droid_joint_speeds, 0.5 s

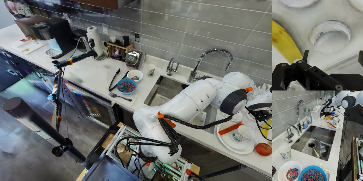R joints -28 61 -18 -70 30 153 -16, 646 -559 232, 32 -28 -91, 65 76 0, 88. Camera -223 -43 1052, 55 34 -76, 52 -86 0

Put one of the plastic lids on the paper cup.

[-0.06, 0.25, 0.01, 0.31, -0.01, -0.05, 0.05, 0.00]
